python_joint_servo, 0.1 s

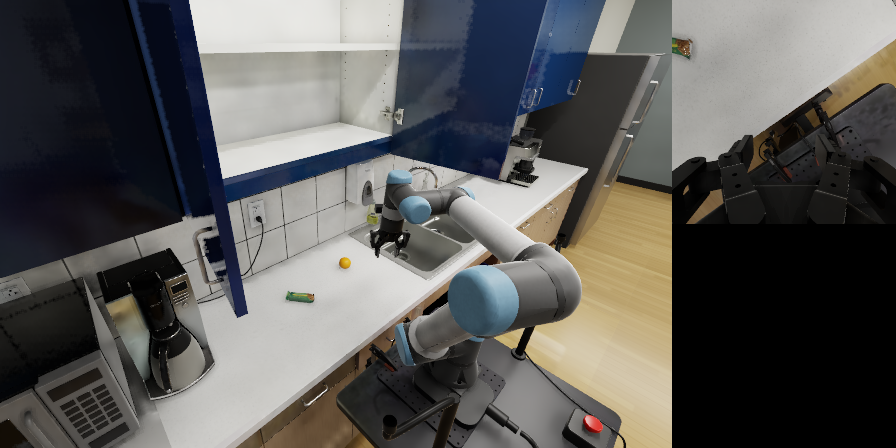R joints -209 -120 121 -93 -87 7, 323 -11 517, 6 2 -100, -58 -82 -5, 56. Camera -254 724 1158, 66 -57 -50, -65 -76 0
arm.servo_j([-3.640, -2.099, 2.111, -1.627, -1.527, 0.120])
arm.gripper.move(0.056)

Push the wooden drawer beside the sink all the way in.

arm.servo_j([-3.903, -2.218, 2.277, -1.748, -1.391, -0.355])
arm.gripper.move(0.015)
